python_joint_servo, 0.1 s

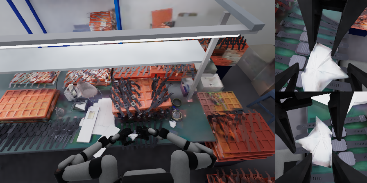R joints -20 53 -48 -127 17 28 -37, 361 24 106, 6 76 -64, 100 -8 -1, 30. L joints -21 69 -52 -121 26 2 -33, 354 61 98, 14 -83 -54, -99 -17 0, 76. Camera -47 31 1179, 63 -3 -78, -6 -100 -1
right.servo_j([-0.350, 0.927, -0.832, -2.215, 0.291, 0.492, -0.646])
right.gripper.move(0.030)
left.servo_j([-0.370, 1.199, -0.909, -2.111, 0.449, 0.037, -0.584])
left.gripper.move(0.076)

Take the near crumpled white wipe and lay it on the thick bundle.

right.gripper.move(0.027)
left.gripper.move(0.071)
